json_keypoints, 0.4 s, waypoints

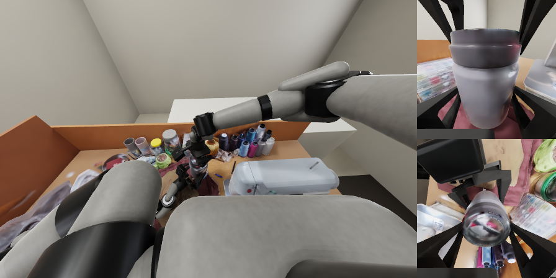R 379 105 196, -3 3 -100, 85 52 -1, 82. L 372 111 122, 71 -70 -1, -70 -71 0, 86. Base. Camera 63 62 653, 70 -1 -72, -1 -100 0
{"right": {"points": [383.0, 101.2, 315.6, 335.5, 78.3, 196.3, 422.7, 131.5, 195.1]}, "left": {"points": [286.2, 195.8, 123.2, 334.2, 73.6, 121.7, 408.9, 149.2, 121.8]}, "base": [0.0, 0.0, 0.000]}

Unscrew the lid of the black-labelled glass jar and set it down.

{"right": {"points": [383.0, 100.9, 318.2, 371.2, 73.9, 197.8, 387.9, 133.6, 198.7]}, "left": {"points": [286.5, 195.3, 123.8, 348.6, 87.5, 122.8, 394.8, 134.2, 122.8]}}
